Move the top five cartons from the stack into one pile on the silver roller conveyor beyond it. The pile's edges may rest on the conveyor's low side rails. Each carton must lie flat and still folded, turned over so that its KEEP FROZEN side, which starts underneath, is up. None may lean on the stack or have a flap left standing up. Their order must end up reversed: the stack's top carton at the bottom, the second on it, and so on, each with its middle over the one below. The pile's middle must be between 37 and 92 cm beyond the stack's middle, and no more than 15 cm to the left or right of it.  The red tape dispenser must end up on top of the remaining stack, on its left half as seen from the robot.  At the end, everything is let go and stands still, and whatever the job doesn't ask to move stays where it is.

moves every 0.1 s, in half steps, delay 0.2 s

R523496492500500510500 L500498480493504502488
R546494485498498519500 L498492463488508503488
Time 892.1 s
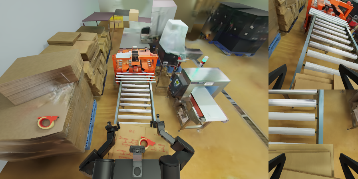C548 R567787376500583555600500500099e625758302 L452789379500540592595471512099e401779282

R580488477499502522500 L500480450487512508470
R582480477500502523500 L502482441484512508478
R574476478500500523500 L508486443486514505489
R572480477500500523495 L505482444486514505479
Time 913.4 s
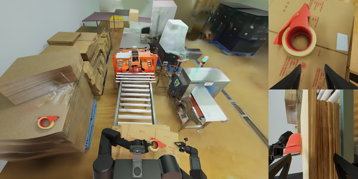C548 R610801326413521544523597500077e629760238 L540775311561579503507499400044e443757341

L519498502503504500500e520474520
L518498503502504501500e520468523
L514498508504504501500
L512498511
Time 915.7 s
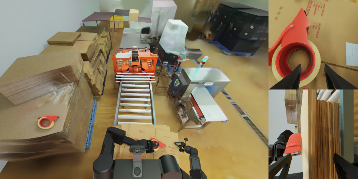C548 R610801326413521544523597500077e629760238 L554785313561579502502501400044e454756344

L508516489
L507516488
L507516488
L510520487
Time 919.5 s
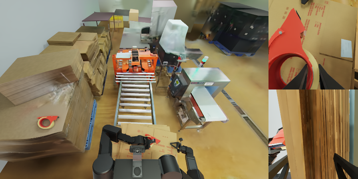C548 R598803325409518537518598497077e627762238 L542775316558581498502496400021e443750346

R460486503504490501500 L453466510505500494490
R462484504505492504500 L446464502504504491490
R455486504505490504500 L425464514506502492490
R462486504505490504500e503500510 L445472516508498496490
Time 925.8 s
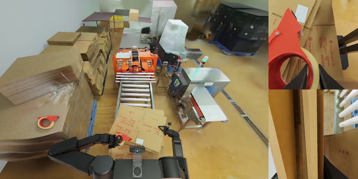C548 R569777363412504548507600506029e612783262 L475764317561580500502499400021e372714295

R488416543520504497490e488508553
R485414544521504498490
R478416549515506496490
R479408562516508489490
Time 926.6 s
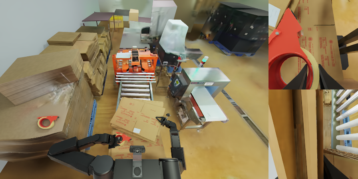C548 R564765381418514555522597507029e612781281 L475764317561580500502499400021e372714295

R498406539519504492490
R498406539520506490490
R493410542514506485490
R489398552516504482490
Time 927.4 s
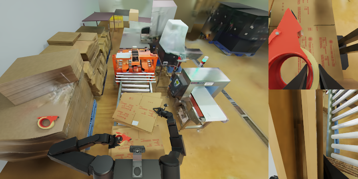C548 R557748397425530559542590508029e614768305 L475764317561579500502499400021e372715295

R505412544512506491490 L497528498
R510418547510508490490 L497540500
R509426554505510484490 L498554503
R499416562504506478490 L497568500494498501490e506538505
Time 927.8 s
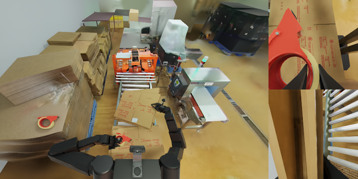C548 R552737404431540560555583509029e614756318 L475768317561579502501502400021e372717295

R508418549508506489490 L498550499494498501490e504532501
R506416549507508490490 L500548500
R498420553505508484490 L500552510
R487414558504504481490 L499566502
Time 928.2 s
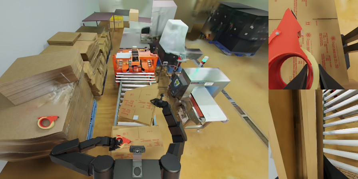C548 R550730410438550560567574508029e613744327 L475777316561579500501500400021e373721296

R482400557506504482490 L497574498493498502490
R482400557506504479490 L497578498
R489412552506506482490 L498570496
R488412549506506479490 L498556496
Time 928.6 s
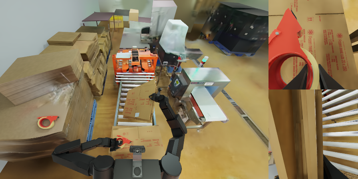C548 R546721418448562559580560506029e609728337 L475787317562579502502501400021e374726297

R484410548505504474490 L497544498
R487418540506504482490 L498532496
R484412535509502482490 L498526496
R484412535509502472490e456388512 L499524494
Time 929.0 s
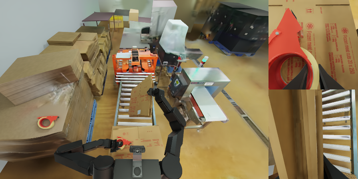C548 R541712424462572558590542507029e601710344 L475796317561579501502500400021e375730298

R479412534510502467490e447376508 L501522496
R478406526511498468490 L500520493
R478418519510496470490 L500518493497502500526
R475434516510496467490 L500518493497500500526
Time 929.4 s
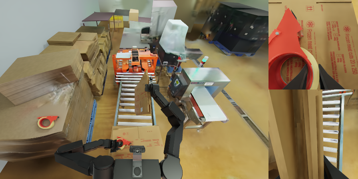C548 R535701429480579558598516512029e591691347 L475797317561579502502501400021e376731298

R481448516511494468490e454426491 L500518493496500502522
R485454514512492471490e462428487 L496520492
R489464514514490471490 L485504494
R487478518514488471490 L474486495
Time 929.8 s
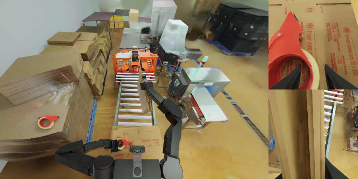C548 R528699429496580559597489521029e582681347 L476798317562578501502501400044e375731297

R490492523515488474490 L457460500
R492496524517490478490 L445442506
R498492523515494486490e484476495 L454444515506498502500
R494504521514490485490e484480495 L456450525507498500500
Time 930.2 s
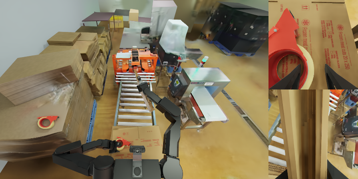C548 R525703431506577563590468530029e578677347 L470795314562579497501496400045e374727295

R491506518514486478490 L452452527
R492494521519490482490 L449462534506496502500
R486504519516488485490 L440472550506494505500
R477520518514482481490 L439474552
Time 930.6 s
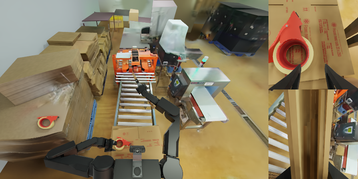C548 R526711435513572568582453534029e576677348 L462786316562578497500497400045e370716288

R476518515513484482490 L442478557506494505500
R479518512512484484490 L438478556506492505500
R478520519517480480490 L437474550
R480510520516484485490 L439476554506492502500
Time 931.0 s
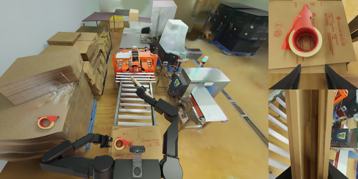C548 R525721438517567572570440539029e574681350 L453782322561579497499497400045e369711284

R481518516512484484490 L463484542506492502500
R480526520516478482490 L486490519
R486514519517482488490 L494490511
R486516515514484488490 L494490511
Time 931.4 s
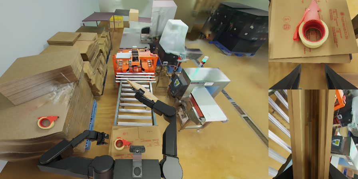C548 R523732440516560579555429543029e572685351 L445780327561579498501498400045e368708282

R481522518518478483490 L494490511
R482510517516482489490 L494490511
R481514516514482491490 L494494508
R482518521518476489490 L496498505
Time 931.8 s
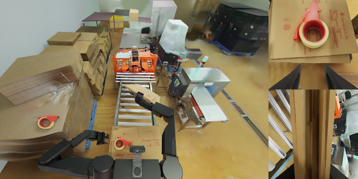C548 R521744442511553584539420545029e570691353 L445779328561579499501498400045e368708282

R484508521518480493490 L498498503
R488512519515484494490
R490516523519480492490
R492506527519482494490e506536502
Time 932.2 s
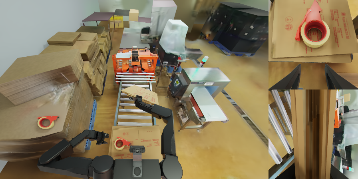C548 R518756442501549587524415547029e569698354 L445779329561579500501499400045e368708282

R498508529518486496490e506542502
R507508538519488502490
R516504542521490498490
R522506547522494497490
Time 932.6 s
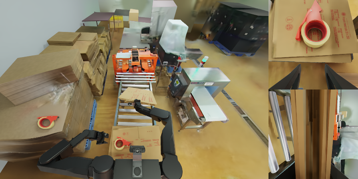C548 R511770439485545588508412546029e569707355 L445779329561579500501499400045e368708282

R516508545522494497490e494546498
R507510540521492498490e492550497
R503490540515498506490
R508482539515504504490
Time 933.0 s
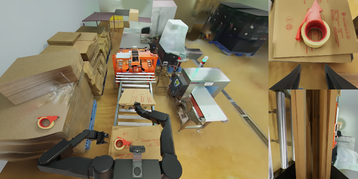C548 R511783439475540588497409541029e568717355 L445779329561579500501499400045e368708282

R515468546516510505490
R523464550516510505490
R522468544515510504490e500516497
R519470542515508504490e500516497
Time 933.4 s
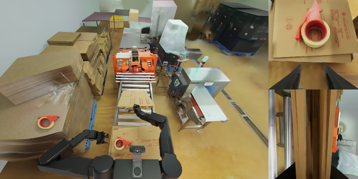C548 R509792438472540587497409541029e566725354 L445779329561579500501499400045e368708282

R519466542511510508490
R520464543512510504490
R517466540512510504490
R517470538512508504490
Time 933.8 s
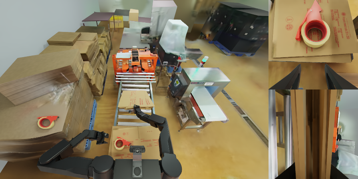C548 R509795438471538588496408539029e566729353 L445779329561579500501499400045e368708282

R520472537510508503490
R520474537510510503490
R518470536510508503490
R519466534508508503490
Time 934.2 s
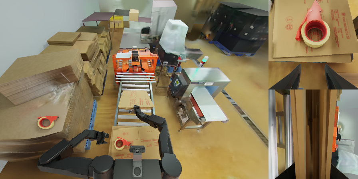C548 R509797438472537588497408538029e565731353 L445779329561579500501499400045e368708282

R522462537508508503490
R521462536508508503490
R522462537509508502490
R522462537509508502490
R522464534509508502490
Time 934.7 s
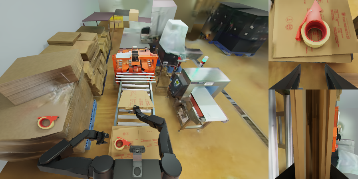C548 R509798438472537588497408538029e564732353 L445779329561579500501499400045e368708282

R523464532509508502490
R524466531509508502490
R524466531509508502490
R522470527507506500490
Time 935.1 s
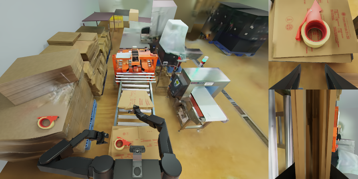C548 R508797439472537588497408538029e563732353 L445779329561579500501499400045e368708282

R524472525507506500490
R524474525507506500490
R524474525507506500490
R524474525507506500490
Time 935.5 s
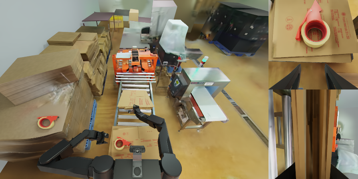C548 R508797439472537589498407538029e563732353 L445779329561579500501499400045e368708282

R524474525507506500490
R524474525507506500490
R524474525507506500490
R524474525507506500490
R524474525507506500490
R524474525507506500490
R500500500500500500490
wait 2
R505496504
R505494504
R505494504
R504494505
R502494504
R504494505
R505494504
R512490511504504501508
R518486519504504501500
R524482525507506500500
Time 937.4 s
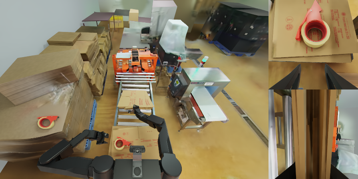C548 R508797439472537589498407538029e563732353 L445779329561579500501499400045e368708282

R532478531507510500500
R532510517497508500514
R533542502486508499508
R536574489478508496511
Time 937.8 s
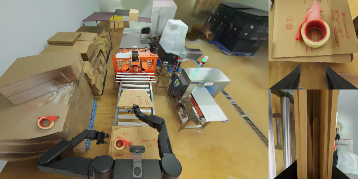C548 R507795440470535589499407536033e562732352 L445779329561579500501499400045e368708281

R540596480472508497506
R547604478471510496520
R500500500500500500516
R500500500500500500508
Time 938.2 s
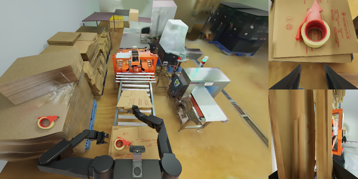C548 R504802438468543584499411546050e560733352 L445779329561579500501499400045e368708281

R496504495
R502514491
R503516490
R503516490
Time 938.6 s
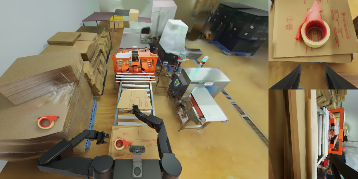C548 R505802439469543585500411545062e560733352 L445779329561579500501499400045e368708281

R503516490
R502514491
R502514491
R502512491
R500512493
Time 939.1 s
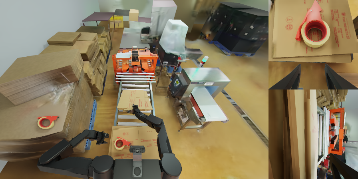C548 R505802439469544584499411546062e560733352 L445779329561579500501499400045e368708281

R500510493
R500510493
R500508493
R501518488497498498500
R502526484494498495500
R502538474491500496500
R494548468487500498500
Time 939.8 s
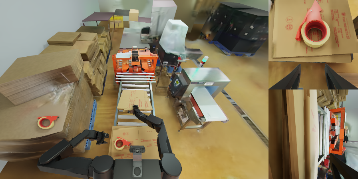C548 R506803438470545584498412547062e560733352 L445779329561579500501499400045e368708281

R487562460482498501510
R487572460479498502510
R492578464477500500512
R497582468478502499507
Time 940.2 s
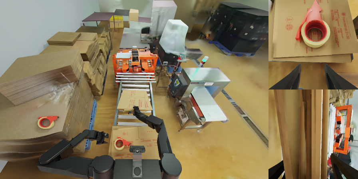C548 R508809436472551581498415553069e560735352 L445779329561579500501499400045e368708281

R503590470480504497510
R512598467477504498506
R516608465476506495510
R500500500500500500507
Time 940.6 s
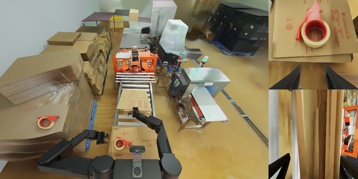C548 R506814433471558576499420560084e559736351 L445779329561579500501499400045e368708281

R500500500500500500500
R498518499
R489522492
R480502497
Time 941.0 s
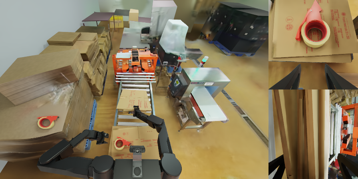C548 R509812434471559576501421561092e562734352 L445779329561579500501499400045e368708281

R478498499
R477498500
R477498500
R482496501
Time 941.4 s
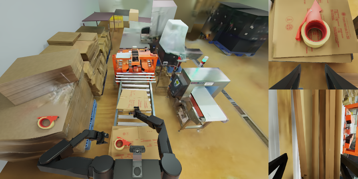C548 R509813433471559575501421562092e562735352 L445779329561579500501499400045e368708281

R493498500
hold
R503500502
R502494507513500500500
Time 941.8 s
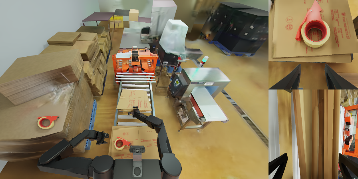C548 R506812433470559575500421561092e560735352 L445779329561579500501499400045e368708281

R500488510524500498500
R498494503526496495482
R492502497525496496483
R491500498525496496471
R489498502526496495481
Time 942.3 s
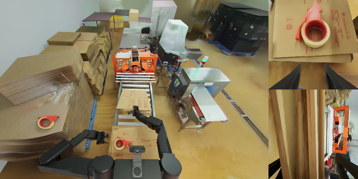C548 R507808436470545584501412547079e559737351 L445779329561579500501499400045e368708281

R492506497514496495460
R499514494502500497460e500516493
R503502500501500498460
R506502502499502502471
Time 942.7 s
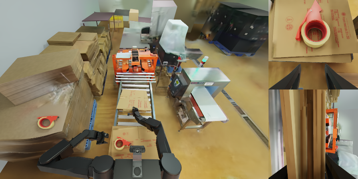C548 R505807436470533589498406534036e557741350 L445779329561579500501499400045e368708281

R508500503500500500471
R506500502500500500471
R506492499
R505482496
R503478482
R508472473497498500490
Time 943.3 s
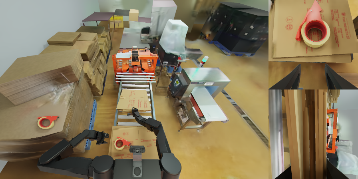C548 R505808436471533590498406534029e559741350 L445779329561579500501499400045e368708281

R499474472
R486478472500492503490
R482484471500492503490
R482482471500492503490
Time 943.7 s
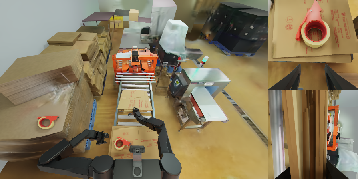C548 R509805434473535590498407536029e563739350 L445779329561579500501499400045e368708281

R480482473500492503490
R478484479500492503490
R478486483500492503490
R476486485500492503490e513498500
